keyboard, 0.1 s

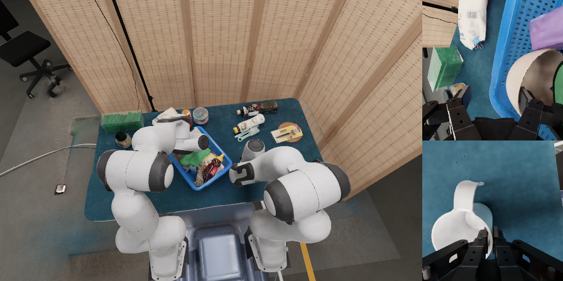R 172 1155 512, 0 100 8, -16 8 -98, 6. L -225 1107 673, -54 72 44, 56 70 -45, 65. Camera 1248, -2 85 53, 100 2 0

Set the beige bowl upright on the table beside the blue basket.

R> x6 L> x1
